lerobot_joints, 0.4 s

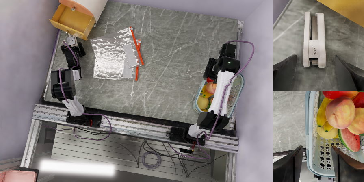R joints -7 100 105 -87 0 4, 302 -340 214, 15 -3 -99, -19 -98 0, 50. L joints 17 107 34 53 -6 -1, 420 447 32, 86 36 -35, 39 -92 0, 68. Camera -52 -11 1371, 19 3 -98, 17 -99 0
{"right_j1.pos": -6.9, "right_j2.pos": 99.7, "right_j3.pos": 105.1, "right_j4.pos": -86.7, "right_j5.pos": 0.5, "right_j6.pos": 4.4, "right_grip.pos": 55, "left_j1.pos": 16.9, "left_j2.pos": 107.4, "left_j3.pos": 34.2, "left_j4.pos": 52.9, "left_j5.pos": -5.6, "left_j6.pos": -1.3, "left_grip.pos": 74}

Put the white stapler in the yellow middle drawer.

{"right_j1.pos": -12.8, "right_j2.pos": 84.3, "right_j3.pos": 98.0, "right_j4.pos": -80.4, "right_j5.pos": -6.2, "right_j6.pos": -9.3, "right_grip.pos": 78, "left_j1.pos": 16.9, "left_j2.pos": 107.4, "left_j3.pos": 34.2, "left_j4.pos": 52.9, "left_j5.pos": -5.6, "left_j6.pos": -1.3, "left_grip.pos": 76}
